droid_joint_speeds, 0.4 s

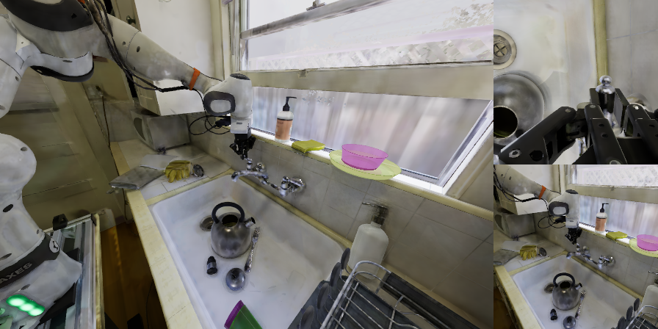R joints 57 44 -63 -105 61 126 60, 677 71 186, 19 16 -97, 98 -7 18, 20. Camera 238 -462 500, 58 67 -46, 76 -65 1

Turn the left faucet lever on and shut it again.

[-0.12, -0.13, 0.06, 0.00, -0.15, -0.22, -0.96, 1.00]
